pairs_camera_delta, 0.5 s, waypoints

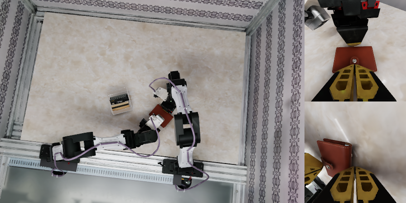R 78 35 1452, -20 43 88, 56 -68 46, 0. L 26 93 1423, 53 -48 70, 74 67 -11, 0. Camera 1451, 0 -18 -98

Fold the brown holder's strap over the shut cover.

R: position x=-5 y=+8 z=-5 rotation rx=-1.2 ry=+0.2 rz=+0.1 | L: position x=+2 y=-1 z=-3 rotation rx=+0.6 ry=+0.3 rz=-0.8 grip=+1
